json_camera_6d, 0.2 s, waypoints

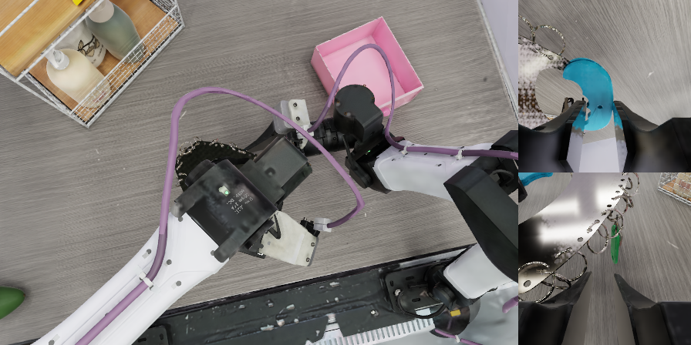R -13 -29 678, -98 18 9, -16 -96 22, 26. L -60 64 596, -1 19 98, -30 94 -18, 28. Camera 764, 0 -18 -98
{"right": {"position": [-0.013, -0.029, 0.678], "rotation": [-0.123, -0.202, -0.972, -0.162, -0.962, 0.221], "gripper": 0.026}, "left": {"position": [-0.060, 0.064, 0.596], "rotation": [0.954, 0.295, -0.049, -0.299, 0.937, -0.179], "gripper": 0.028}}

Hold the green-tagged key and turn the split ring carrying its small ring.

{"right": {"position": [-0.026, -0.040, 0.669], "rotation": [-0.100, -0.183, -0.978, -0.147, -0.969, 0.196], "gripper": 0.026}, "left": {"position": [-0.060, 0.065, 0.596], "rotation": [0.954, 0.295, -0.048, -0.299, 0.937, -0.179], "gripper": 0.000}}
